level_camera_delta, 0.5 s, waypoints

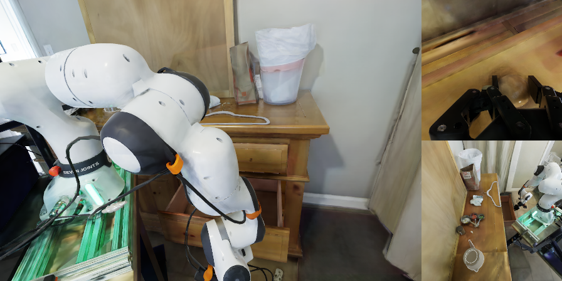R -58 746 538, -19 63 76, -84 -50 21, 45. Camera 347, -5 46 88, 99 11 0

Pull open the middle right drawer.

R497498472498499500467
